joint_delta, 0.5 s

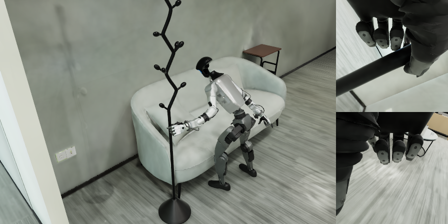R joints 5 -11 -12 88 62 3 0, -364 -214 574, 17 -2 -99, 99 3 17, 91, tips -27 -51 133, -35 -166 122, -3 -86 83, 11 -90 81, 23 -97 75. L joints -13 36 58 34 -25 -12 0, 131 543 842, 100 0 -1, 0 100 -2, 11, tips 6 88 131, 7 114 134, 8 90 84, 21 93 81, 32 98 73. Camera -759 1975 1915, 46 -74 -49, -86 -51 -3

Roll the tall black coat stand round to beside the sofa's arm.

L474523498554513481494489t500500500i500500500m500500500
